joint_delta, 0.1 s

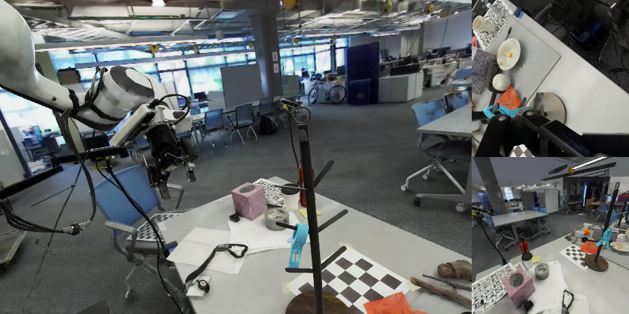R joints 7 0 22 -119 -32 90 5, 443 76 391, -10 -67 -74, -56 65 -51, 87. Camera 319 -423 609, 47 82 -31, 83 -54 -16

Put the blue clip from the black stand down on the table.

R505502505445394548451500
